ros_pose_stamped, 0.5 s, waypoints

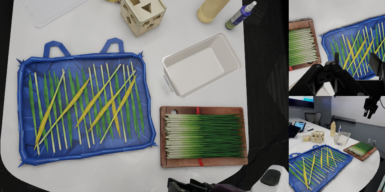R 314 48 418, 5 24 -97, 14 96 25, 54. Camera 435 198 853, 17 -15 -97, -1 -99 15
pose: {position: {x: 0.3137, y: 0.0478, z: 0.4176}, orientation: {x: 0.075, y: 0.989, z: 0.123, w: 0.018}}
gripper: {position: 0.0545}

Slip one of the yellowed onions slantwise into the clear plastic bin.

pose: {position: {x: 0.4116, y: 0.1312, z: 0.3447}, orientation: {x: 0.162, y: 0.985, z: 0.055, w: 0.012}}
gripper: {position: 0.0265}
